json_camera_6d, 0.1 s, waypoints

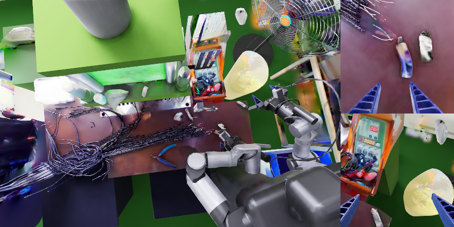R 484 -117 1127, -40 -62 67, 86 -50 4, 103. L 307 156 1225, -25 -19 95, 74 -67 6, 44. Camera 1316, 0 -10 -99
{"right": {"position": [0.484, -0.117, 1.127], "rotation": [-0.310, -0.597, -0.740, 0.863, -0.503, 0.045], "gripper": 0.103}, "left": {"position": [0.307, 0.156, 1.225], "rotation": [-0.619, -0.721, -0.310, 0.744, -0.666, 0.062], "gripper": 0.044}}

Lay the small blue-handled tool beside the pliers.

{"right": {"position": [0.484, -0.117, 1.127], "rotation": [-0.310, -0.597, -0.740, 0.863, -0.503, 0.045], "gripper": 0.103}, "left": {"position": [0.312, 0.153, 1.226], "rotation": [-0.623, -0.718, -0.311, 0.740, -0.669, 0.062], "gripper": 0.044}}
